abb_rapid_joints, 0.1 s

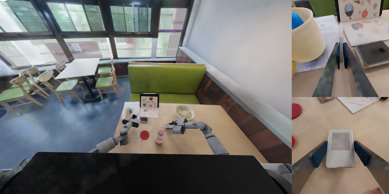R joints -82 71 84 -76 56 63 -66, 476 -243 40, 36 54 -76, 83 -56 -1, 59. L joints -98 -108 129 -49 68 30 -74, 584 107 44, 80 -19 -58, -24 -97 -2, 6. Torso joints 311. Base. Camera 57 1 843, 73 0 -68, 1 -100 1
T_ROB_R: MoveAbsJ [-82.1,71.2,84.0,-76.3,56.0,62.6,-65.8], vmax, fine, tool0;
T_ROB_R: g_MoveTo 59.2;
T_ROB_L: MoveAbsJ [-98.2,-107.5,129.1,-49.1,68.1,30.3,-74.0], vmax, fine, tool0;
T_ROB_L: g_MoveTo 5.9;
Set_torso [311.0];
Set_base [0.0,0.0,0.0];

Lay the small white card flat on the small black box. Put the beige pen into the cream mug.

T_ROB_R: MoveAbsJ [-82.1,70.7,84.1,-78.8,55.6,64.1,-64.0], vmax, fine, tool0;
T_ROB_R: g_MoveTo 48.0;
T_ROB_L: MoveAbsJ [-98.0,-104.5,135.7,-54.7,59.5,35.2,-71.3], vmax, fine, tool0;
T_ROB_L: g_MoveTo 0.0;
